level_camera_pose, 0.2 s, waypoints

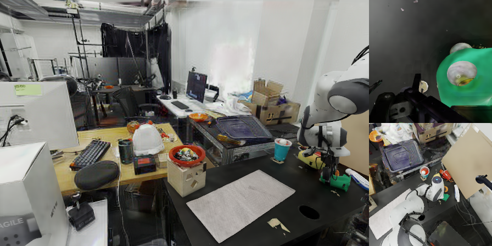R 757 600 756, 15 97 -19, 77 1 64, 86. Camera 618, 0 35 94, 100 -1 0
R689650439515597481577501564086

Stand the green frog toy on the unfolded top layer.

R691650439516597480577500564046
